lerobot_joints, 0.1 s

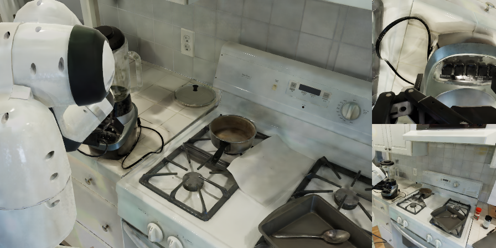R joints 48 8 12 -135 -49 163 65, 291 518 117, 37 27 -89, -63 77 -3, 85. Camera 6 -371 827, 44 67 -60, 84 -55 0
{"j1.pos": 48.0, "j2.pos": 7.8, "j3.pos": 11.6, "j4.pos": -135.2, "j5.pos": -49.2, "j6.pos": 163.2, "j7.pos": 65.1, "grip.pos": 100}

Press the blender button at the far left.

{"j1.pos": 49.8, "j2.pos": 9.2, "j3.pos": 12.2, "j4.pos": -133.2, "j5.pos": -49.3, "j6.pos": 160.1, "j7.pos": 67.2, "grip.pos": 99}
